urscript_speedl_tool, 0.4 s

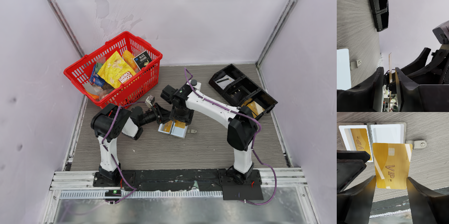R 37 826 423, 8 97 24, 95 0 -31, 53. L -4 839 471, 92 3 40, 3 -100 2, 19. Camera 952, -3 86 50, 100 3 0

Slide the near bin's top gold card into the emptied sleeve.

speedl(in_tool([0.000, 0.000, 0.000, 0.00, 0.00, 0.00]), a=5) # right
rq_move(113) # right
speedl(in_tool([-0.017, 0.002, 0.019, -0.03, 0.01, 0.00]), a=5) # left
rq_move(198) # left
